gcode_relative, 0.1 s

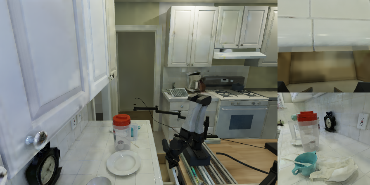R 206 67 151, 57 -15 -81, -9 -99 12, 45. Camera 464 861 871, -6 -96 -26, -100 6 0

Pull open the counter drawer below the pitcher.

G91 G1 X0.3 Y0.4 Z0.0 A0.0 B0.0 C0.0 S44.5
